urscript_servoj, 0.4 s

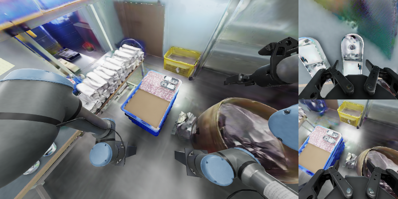R joints -73 -54 -113 -77 82 15, 371 -368 418, 47 0 -88, -1 -100 -1, 87. L joints 17 -85 -119 -66 90 46, 5 741 170, 0 0 -100, 87 -50 0, 88. Camera 66 -1 761, 49 11 -87, 10 -99 -7
servoj([-1.2756, -0.9384, -1.9648, -1.3367, 1.4353, 0.2586]) # right
rq_move(2) # right
servoj([0.2933, -1.4775, -2.0839, -1.1517, 1.5698, 0.8076]) # left
rq_move(0) # left

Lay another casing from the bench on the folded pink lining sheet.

rq_move(1) # right
servoj([0.2935, -1.4842, -2.0921, -1.1365, 1.5694, 0.8078]) # left
